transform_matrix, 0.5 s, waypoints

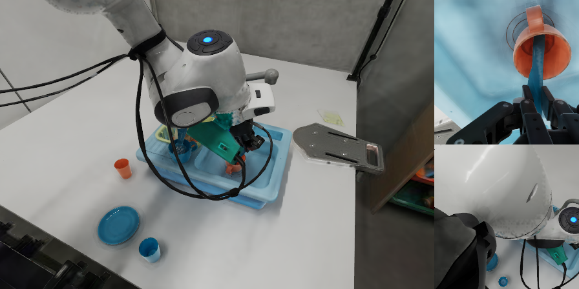R 643 -271 101, 35 -13 -93, 35 94 0, 16. Camera 205 -375 545, 65 28 -70, 39 -92 0
matrix: -0.870 0.351 0.347 0.643 0.326 0.936 -0.130 -0.271 -0.371 0.000 -0.929 0.101; gripper: 0.016

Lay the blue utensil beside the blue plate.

matrix: -0.851 0.405 0.333 0.632 0.386 0.914 -0.126 -0.271 -0.355 0.021 -0.934 0.167; gripper: 0.000
